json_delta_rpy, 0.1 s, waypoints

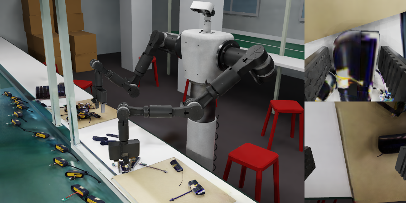R 488 -442 88, 1 -1 -100, -2 -100 0, 80. L 661 178 15, 0 -1 -100, 95 -31 0, 48. Camera 1337 1414 872, -53 -78 -34, -83 56 0

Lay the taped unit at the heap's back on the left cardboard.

{"right": {"position": {"x": 0.5, "y": -2.4, "z": -0.1}}, "left": {"rotation": {"roll": 0.0, "pitch": 0.0, "yaw": 0.1}, "grip": 0.59}}
